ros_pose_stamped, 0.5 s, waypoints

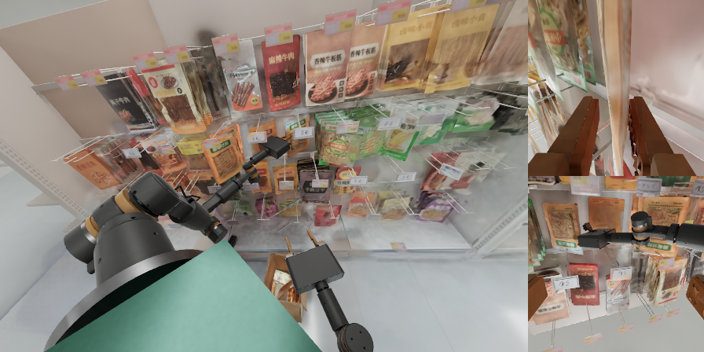R 378 271 800, 45 89 5, -89 45 -1, 72. L 751 641 907, 99 -5 9, 5 100 0, 14. Base. Head 49 43. Camera 126 40 1356, 45 64 -62, 73 -66 -16
right_pose: {position: {x: 0.3779, y: 0.2707, z: 0.7997}, orientation: {x: -0.362, y: 0.587, z: 0.376, w: 0.618}}
right_gripper: {position: 0.0718}
left_pose: {position: {x: 0.7509, y: 0.6413, z: 0.9069}, orientation: {x: 0.016, y: 0.673, z: -0.017, w: 0.740}}
left_gripper: {position: 0.0142}
base: {forward: 0.0000, left: 0.0000, turn_left: 0.000}
head: {pan: 0.851, tilt: 0.752}

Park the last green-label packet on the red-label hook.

right_pose: {position: {x: 0.3776, y: 0.2710, z: 0.7993}, orientation: {x: -0.363, y: 0.587, z: 0.377, w: 0.618}}
left_pose: {position: {x: 0.7534, y: 0.6380, z: 0.9073}, orientation: {x: 0.015, y: 0.673, z: -0.017, w: 0.740}}
left_gripper: {position: 0.0000}
base: {forward: 0.0000, left: 0.0000, turn_left: 0.001}
head: {pan: 0.849, tilt: 0.752}
